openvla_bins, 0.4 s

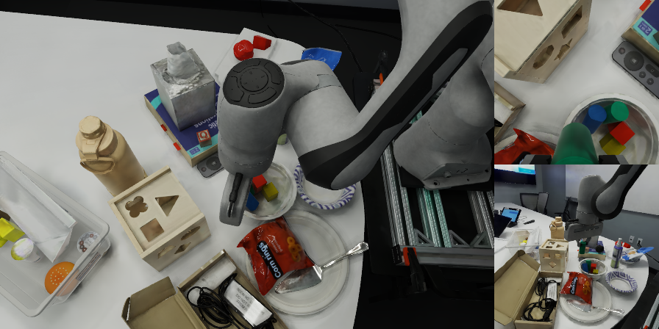R -8 32 641, -6 45 89, 24 -86 45, 29. Camera 777, 1 -45 -89

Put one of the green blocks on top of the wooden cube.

75 125 100 130 127 118 76
